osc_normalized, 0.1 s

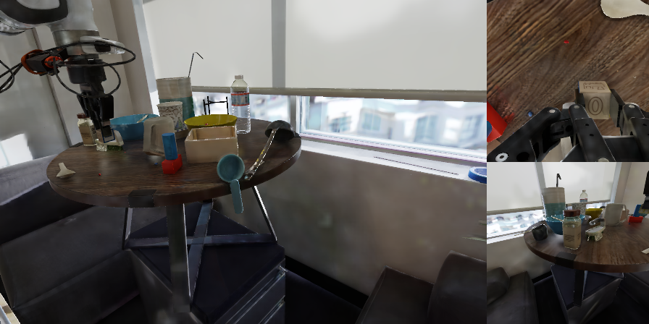R 370 36 99, 2 0 -100, 5 100 1, 29. Camera 70 -610 241, 75 55 -37, 58 -81 -5

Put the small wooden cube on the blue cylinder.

[-0.002, -0.001, -0.002, 0.000, 0.000, 0.000, 1.00]
